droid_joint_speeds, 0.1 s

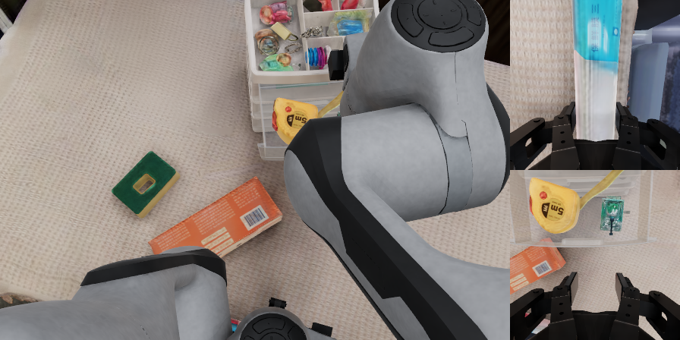R joints 28 -19 -6 -148 -4 132 -37, 395 -96 228, 5 1 -100, 28 -96 1, 44. L joints -18 0 -48 -171 1 172 -20, 122 -37 27, 0 0 -100, -100 5 0, 42. Camera 131 -15 843, 33 7 -94, 22 -98 0

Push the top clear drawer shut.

[0.00, 0.00, 0.00, 0.00, 0.00, 0.00, 0.00, 0.48, 0.01, 0.06, 0.01, 0.02, 0.06, 0.04, -0.14, 0.98]
